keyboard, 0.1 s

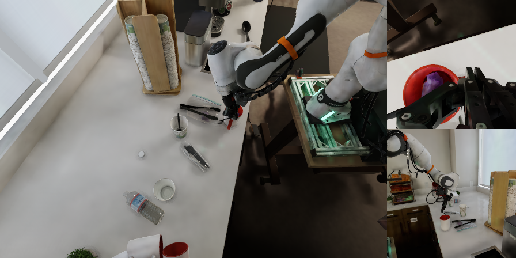R 190 713 427, 34 92 -22, -55 0 -84, 7. Camera 857, 0 89 45, 100 0 0

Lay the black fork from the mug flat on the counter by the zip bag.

> r21 x7
